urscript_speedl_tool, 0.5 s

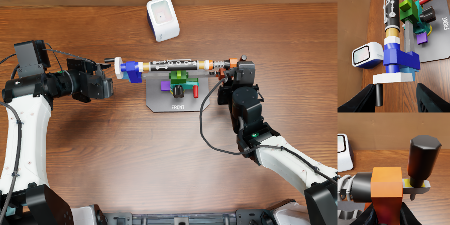R 180 743 364, -3 34 94, 100 0 3, 21. L -161 673 325, 67 56 48, 2 63 -78, 41. Camera 896, 0 95 31, 100 0 0

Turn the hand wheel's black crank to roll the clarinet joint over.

speedl(in_tool([0.000, 0.000, 0.000, 0.00, 0.00, 0.00]), a=5) # right
rq_move(255) # right
speedl(in_tool([-0.076, 0.018, -0.012, 0.05, 0.02, -0.03]), a=5) # left
rq_move(150) # left
